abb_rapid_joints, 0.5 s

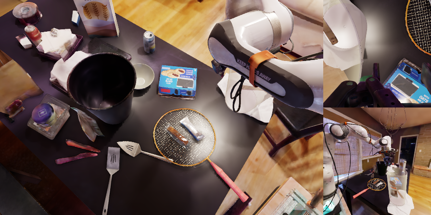R joints -2 12 -19 -96 -5 107 -5, 569 -236 355, -8 -13 -99, 23 96 -14, 53. Camera 373 244 959, 35 -30 -89, -65 -76 0
MoveAbsJ [-1.6,11.9,-19.5,-96.3,-5.3,106.8,-5.0], vmax, fine, tool0;
g_MoveTo 52.8;

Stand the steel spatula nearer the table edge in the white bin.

MoveAbsJ [4.5,6.4,-16.4,-109.0,-12.6,114.9,13.4], vmax, fine, tool0;
g_MoveTo 47.5;
